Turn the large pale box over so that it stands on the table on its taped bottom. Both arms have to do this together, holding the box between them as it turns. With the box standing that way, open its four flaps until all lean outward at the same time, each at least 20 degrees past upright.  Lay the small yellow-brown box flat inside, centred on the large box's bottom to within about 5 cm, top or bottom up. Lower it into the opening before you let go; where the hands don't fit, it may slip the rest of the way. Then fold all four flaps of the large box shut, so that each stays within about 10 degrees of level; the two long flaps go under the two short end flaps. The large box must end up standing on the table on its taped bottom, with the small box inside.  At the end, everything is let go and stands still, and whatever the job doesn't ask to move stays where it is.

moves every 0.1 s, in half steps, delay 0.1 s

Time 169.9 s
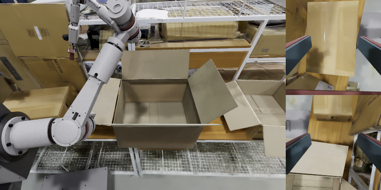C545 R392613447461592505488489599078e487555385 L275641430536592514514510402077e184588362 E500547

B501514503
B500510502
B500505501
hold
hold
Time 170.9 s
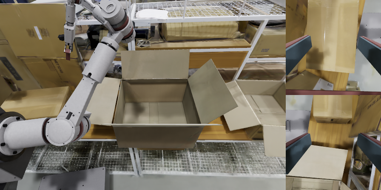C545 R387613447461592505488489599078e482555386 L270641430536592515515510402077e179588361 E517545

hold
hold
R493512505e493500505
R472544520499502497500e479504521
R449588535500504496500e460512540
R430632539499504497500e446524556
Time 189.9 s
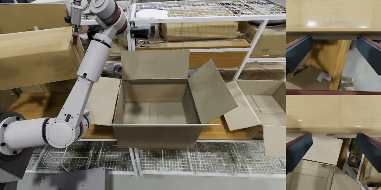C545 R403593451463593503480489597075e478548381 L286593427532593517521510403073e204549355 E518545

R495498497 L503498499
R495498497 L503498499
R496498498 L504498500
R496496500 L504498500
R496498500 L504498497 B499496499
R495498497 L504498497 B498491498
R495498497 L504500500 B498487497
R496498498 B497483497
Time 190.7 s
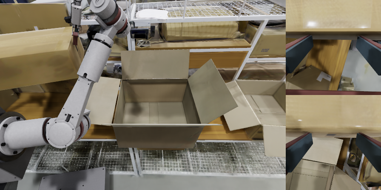C545 R404593450463593503479489597075e479548381 L286593427532593516521510403073e205549355 E518545

R496496498 B497481496
R496496498 B497481496
R496498500 B497480496
R494498499 B498480495
R495498497 B498480495
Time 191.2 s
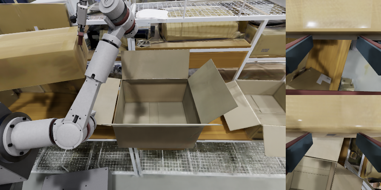C545 R411593450463593503480489597075e485548380 L294593427532593516520510403073e211549356 E518545

R496498498 B498481495
R496498498 B498481495
R496498498 B498481496
R496498500 B498481496
R494496499 B498480496
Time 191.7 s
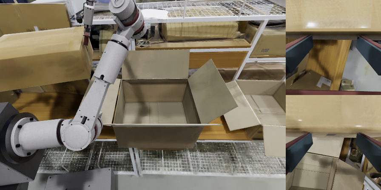C545 R419593449463593503481489598075e493548378 L301593427533593516519510402073e218549357 E518545

R495496497 B498480496
R496498498 B498480496
R496498498 B498480495
R495498497 B498481495
R495498497 B498481496
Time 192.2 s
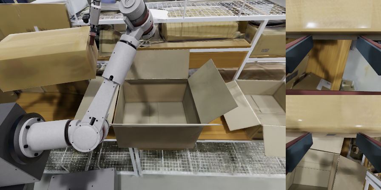C545 R427593448463593504482489598075e500548377 L309593428533593516518510402073e225549358 E518545

R496498498 B498481495
R496498500 B498481496
R494496499 B498480496
R495498498 B498480495
R496498498 B498480495
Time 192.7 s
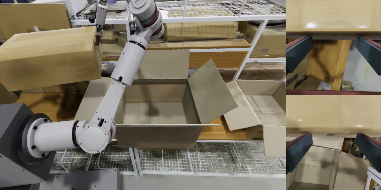C545 R435593447463593504483489598075e507548375 L317593428533593515517510402073e232549360 E518545

R496498498 B498480495
R495496498 B498481495
R495498498 B498481496
R496498500 B498481496
R496498498 B498481496
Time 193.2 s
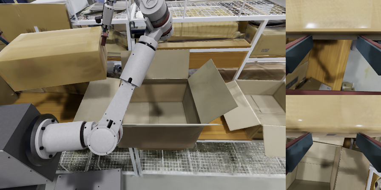C545 R443593446463593505484489598075e514548373 L325593428533593515516510402073e239549361 E518545

R494498498 B498480496
R496498498 B498480496
R496496498 B498480495
R494496499 B498480495
R494498499 B498481495
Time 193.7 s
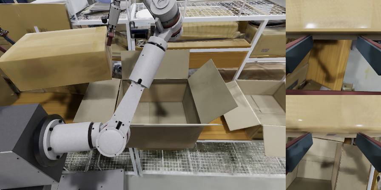C545 R451593445463593505485489598075e522548371 L332593428533593515515510402073e246549362 E518545

R496498498 B499481495
R496498498 B499481496
R494498498 B498481496
R494498498 B498481496
R496496498 B498480496
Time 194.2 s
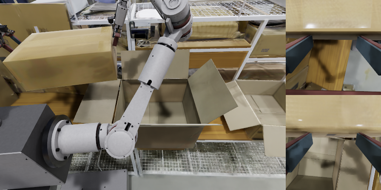C545 R458593444463593505486489598075e529548370 L340593429533593514514510401073e253549363 E518545

R496498498 B498480496
R496498500 B498480495
R496496500 B498480495
R494496498 B498481496
R494498498 B498481495
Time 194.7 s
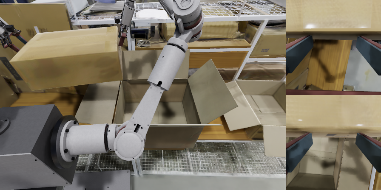C545 R467593443463593506488489599075e536548368 L348593429534593514513510401073e260549364 E518545

R496498499 B497481496
R496498499 B497481496
R494498500 L503498499 B497481495
R494498498 B497480495
R496498499 L504498500 B497481496
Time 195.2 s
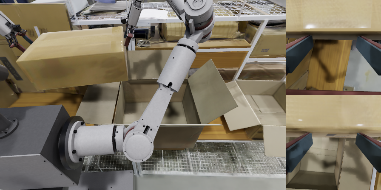C545 R474593442463593506488489599075e543548366 L356593429534593513512510401073e267549365 E518545

R496498499 L504498500 B497480496
R496496499 B497481496
R496496500 B497481495
R496498500 B496481495
R494498498 B496481495
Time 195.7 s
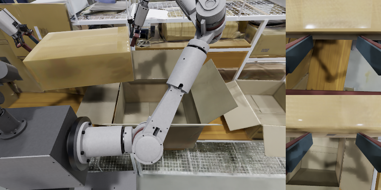C545 R482593441463593506490489599075e550548364 L363593429534593513511510401073e274549366 E518545

R494498498 B496480496
R496498499 B496480496
R496496499 B497480496
R494496498 B497481496
R494498500 B497481495
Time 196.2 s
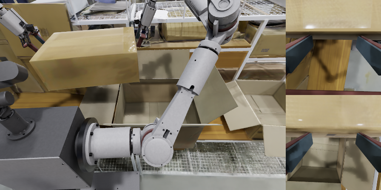C545 R490593439463593507490489599075e557548362 L371593428534593513510510401073e282549367 E518545

R496498501 B497481495
R496498499 B496481495
R496498499 B496481495
R496498499 B496481496
R494498498 B496481496
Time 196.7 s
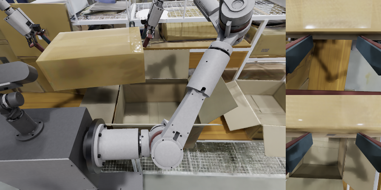C545 R498593438463593507492489599075e564548359 L379593428534593512509510401073e289549367 E518545

R494498500 B497480496
R496498501 B497480496
R496496499 B497480496
R496496499 B497481495
R494498498 B496481495
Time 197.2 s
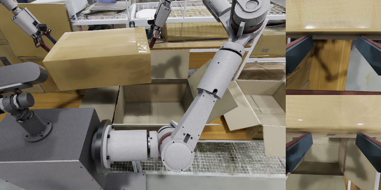C545 R506593436463593508493489599075e571548357 L387593428534593512508510401073e296549368 E518545

R494498498 B496481495
R496498499 B496481495
R496498499 B497481496
R494498500 B497481496
R494498500 B497481496
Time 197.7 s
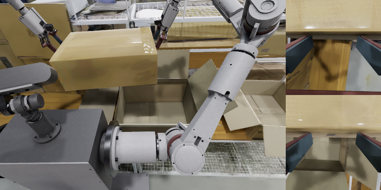C545 R514593434464593508494489599075e578548355 L394593427534593512507510401073e303549368 E518545

R496496499 B496480496
R496496499 B496480495
R494498498 B496480495
R496498499 B497480495
R496498499 B497481496
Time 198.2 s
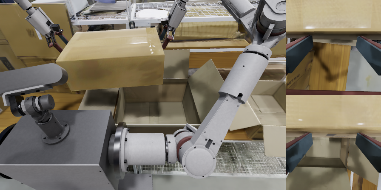C545 R521593432464593508495489599075e585548352 L402593427534593511506510401073e310549369 E518545

R494498500 B497481496
R494498500 B497481496
R496498499 B496481496
R496496499 B496481495
R496496499 B496481495
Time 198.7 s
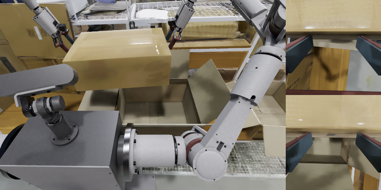C545 R529593431464593509496489599075e592548350 L410593426534593511505510401073e317549369 E518545

R494498498 B497481495
R494498498 B497480495
R496498501 B497480496
R496498501 B496480496
R496498499 B496480496
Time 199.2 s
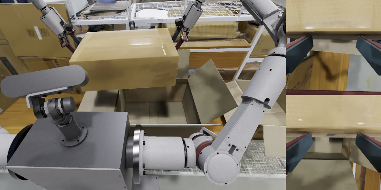C545 R537593429464593509497489599075e599548347 L417593426535593511504510401073e324549370 E518545

R494496498 B496481496
R494496498 B497481495
R496498499 B497481495
R496498499 B497481496
R494498500 B497481496
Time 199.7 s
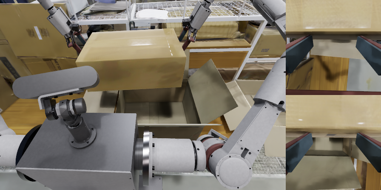C545 R545593427464593509498489599075e606548345 L425593425535593510503510401073e331549370 E518545

R496498501 B496481495
R496498499 B496481495
R494496498 B496480496
R494498498 B497480496
R496498499 B497480495
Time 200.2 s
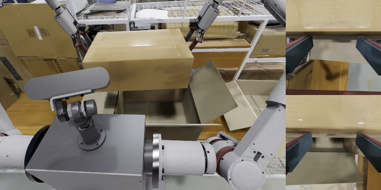C545 R552593425464593510499489599075e612548342 L433593424535593510501510401073e338549370 E518545

R496498499 B497480495
R496498501 B497481495
R496496501 B496481496
R494496498 B496481496
R494498498 B496481496
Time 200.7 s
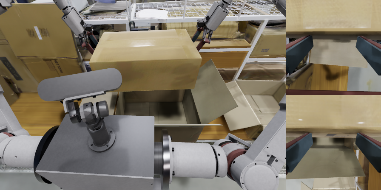C545 R560593423464593510500489599075e619548339 L441593423535593509501510400073e346549370 E518545

R496498499 B497481496
R496496499 B497480495
R494498500 B497480495
R494498499 B497480495
R496498499 B497481495
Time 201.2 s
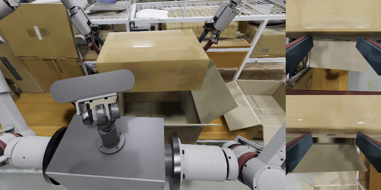C545 R568593420464593511501489599075e626548337 L448593422535593509499510400073e353549370 E518545

R496498501 B497481496
R496498499 B496481496
R496496499 B496481496
R494496499 B496480496
R494498499 B497480495
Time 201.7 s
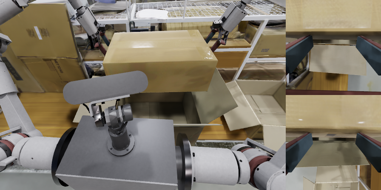C545 R575593418464593511502489599075e633548334 L456593421535593509498510401073e360549370 E518545

R496498499 B497480495
R496498501 B497481495
R494498501 B497481496
R494498499 B496481496
R496496499 B497486497
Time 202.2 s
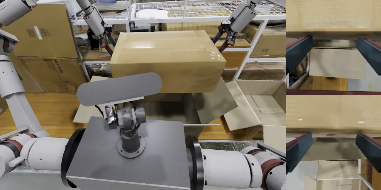C545 R583593416464593511503489599075e639548331 L464593420535593508497510401073e367549370 E518545

R496498499 B498490498
R496498499 B499495499
R496498499
R494498501
R494498501
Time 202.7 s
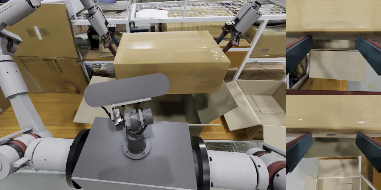C545 R586593415464593511503489599075e643548329 L467593419535593508497510401073e370549370 E517546

R496496499 E408508
R496496499 E408508
R494498500 E452503
R494498500 E490500
R496498500
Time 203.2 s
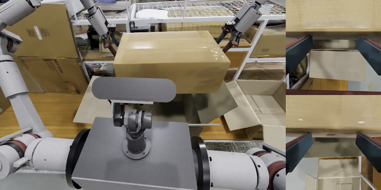C545 R586593415464593511503489599075e643548329 L467593419535593508497510401073e370549370 E500547

R496498498
R492508501 L500510500
R490520503 L498522502
R490526503 L498528502
R490526501 L498528502
R490524501 L496526502
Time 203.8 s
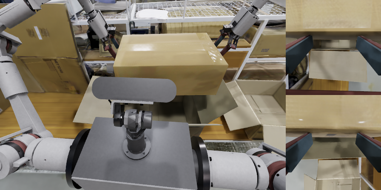C545 R585597415465593512503489599075e644549329 L466597420535593509497510401073e368551370 E500547

R490526503 L496526502
R490526503 L498526502
R490524501 L498524500
R490522501 L496524500
R488524503 L496526502
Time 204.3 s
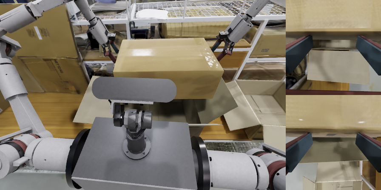C545 R584604416465593512503489599075e646551330 L464604421535593509497510401073e365554371 E500547

R488526503 L498526502
R490524501 L498526502
R490524503 L496526502
R490526503 L496526502
R490526501 L498526502
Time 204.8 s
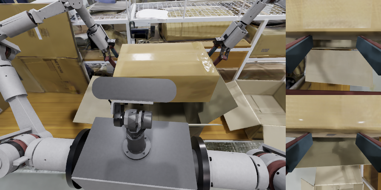C545 R582611417465593512503488599075e647552331 L463611422535593509497510401073e362557372 E500547

R490524503 L498526502
R490524503 L496526502
R488524503 L496526502
R488524501 L498526502
R490526503 L498526502
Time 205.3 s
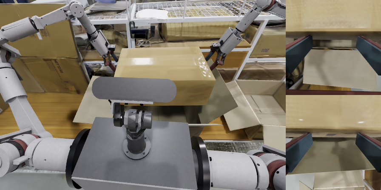C545 R581619418465593512503489599075e648554332 L461618423535593509497510401073e359560373 E500547

R490524503 L496526500
R488524503 L496526500
R490526503 L498526502
R490524501 L498526502
R490524501 L498526502
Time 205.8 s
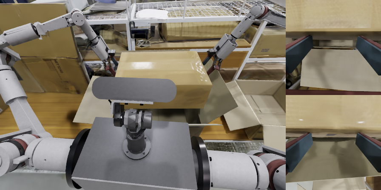C545 R579626419465593512503489599075e649556334 L460626424535593509497510401073e357563374 E500547

R490524503 L498526502
R490524501 L498526500
R492516501 L498518500
R492518501 L500518500
R492522501 L502524502
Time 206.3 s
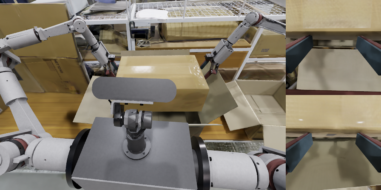C545 R578633420465593512503489599075e649558335 L459632424535593508497510401073e355566375 E500547

R492526501 L500528500
R494518501 L500518498
R494516501 L502518500
R494522501 L502524500
R494526499 L502528498
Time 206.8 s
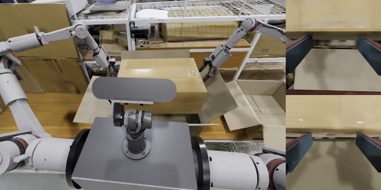C545 R578639420465593512503489599075e650560336 L458638425535593509497510401073e354569376 E500547

R494518499 L502518500
R496518498 L502518500
R496522500 L504524498
R494526501 L504528498
R494526499 L502528498
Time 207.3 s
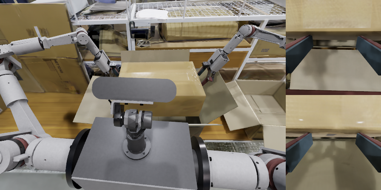C545 R578645420465593512503488599075e651562337 L458645425535593509497510401073e353571377 E500547

R496524498 L502526498
R496514498 L504516500
R496510498 L504512500
R494512499 L502514500
R494514501 L502516498
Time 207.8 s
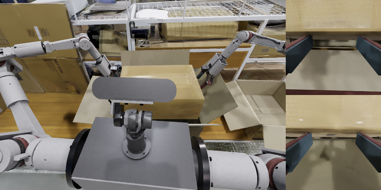C545 R578651420465593512503489599075e652564338 L458651425535593508497510401073e352574378 E500547

R496514500 L504516498
R496516498 L504516500
R494516501 L504516500
R494514501 L502516500
R496514498 L502516498
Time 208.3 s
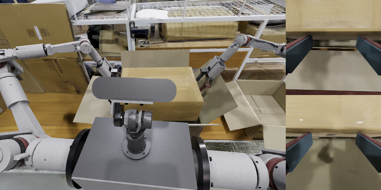C545 R578655420465593512503489599075e652566339 L458655425535593509497510401073e352575379 E500547

R496520498 L504522498
R494524501 L504526500
R494526499 L502528500
R496526498 L502526498
R496526498 L504526498
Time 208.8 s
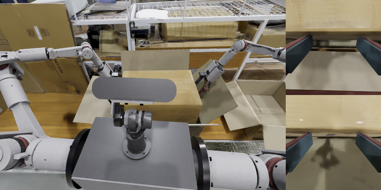C545 R578662420465593512503489599075e653568340 L458661425535593509497510401073e352578380 E500547

R494524501 L504526498
R494520501 L502522498e495522507
R496522498 L502524498e495524507
R496524498 L504526498
R496522500 L504524498
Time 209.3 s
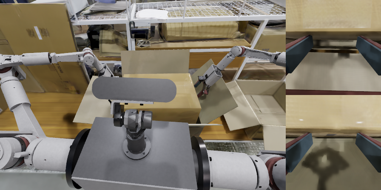C545 R578669420465593512503489599075e653570341 L458668425535593509497510401073e351582381 E500547

R494520501 L504520500
R494518499 L504518500
R496516498 L502516498
R496512500 L502516498
R494512501 L504514500
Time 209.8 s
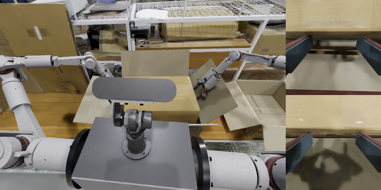C545 R578674420465593512503489599075e653572343 L458674425535593508497510401073e351585382 E500547

R494510501 L504512500
R496510498 L502510500e494518503
R494506499 L502508498e494518503
R494504501 L504508498
R496504500 L504506500
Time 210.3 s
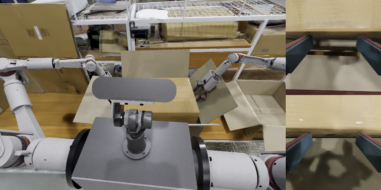C545 R578677420465593511503489599075e654574343 L458678424535593508497510400073e351588383 E500547

R496504500 L504506500
R494504501 L504506498
R494504501 L504506498
R496504500 L502504500
R496502500 L502504500e494514501
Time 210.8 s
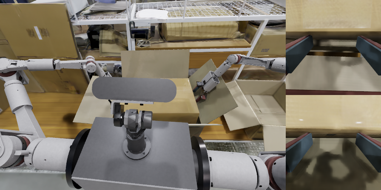C545 R578679420465593512503489599075e654574344 L458679425535593508497510401073e351589383 E500547

R494504499 L504504500e496516502
R496504500 L504502498
R496502500 L504502498
R496502498 L504502498
R496504500 L504504500
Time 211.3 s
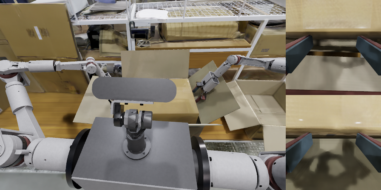C545 R577680420464593512503488599075e654575344 L458681425535593508498510400073e350591384 E500547

R496502500 L504502500
R496502498 L504500500
R496504500 L504502500
R496504500 L504504498e496516502
R496504498 L504504498e496518502
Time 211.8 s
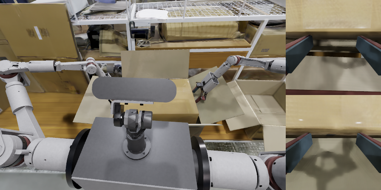C545 R577681421465593512503488599076e654575344 L458681425535593509497510401073e350591384 E500547

R496504498 L504502500
R496502498 L504500500
R496500498 L504500498
R496498500
R496498500 L504498500
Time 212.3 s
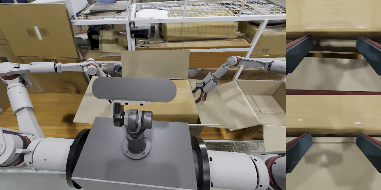C545 R578682421465593512503488599076e654576344 L458682424535593508498509400073e350594384 E500547

R494498499 L504498500
R494498499
R496498500
R496498498
R496498498
R496498500
R494498501
R494498499
R496498498
R496498500
R502498500 L498498500
R506498499 L492498499
R510498499 L488498499
R512498499 L488498499
